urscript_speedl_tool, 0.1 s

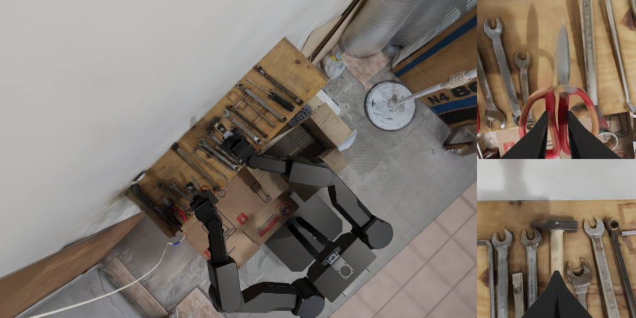R -54 1111 144, -42 79 44, 72 -1 69, 0. L -155 1120 -115, -21 94 27, 81 1 59, 20. Camera 1472, 0 100 4, 100 0 0

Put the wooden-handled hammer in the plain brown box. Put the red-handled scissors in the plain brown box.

speedl(in_tool([0.000, 0.000, 0.000, 0.00, 0.00, 0.00]), a=5) # right
rq_move(255) # right
speedl(in_tool([0.004, 0.000, 0.000, 0.00, 0.00, 0.00]), a=5) # left
rq_move(255) # left
